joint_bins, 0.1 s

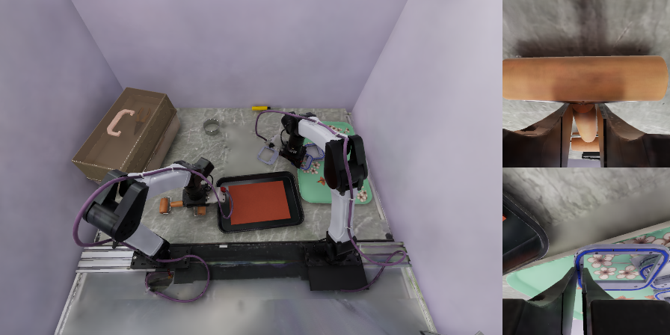R joints 17 122 95 -64 0 -45, 365 -221 52, -4 -1 -100, 88 -47 -3, 8. L joints -29 92 46 -46 -1 56, 209 228 19, -2 1 -100, -100 -8 2, 23. Camera -120 9 862, 50 -3 -86, -2 -100 2

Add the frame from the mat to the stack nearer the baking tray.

118 131 133 127 128 98 0 128 128 128 128 128 128 0
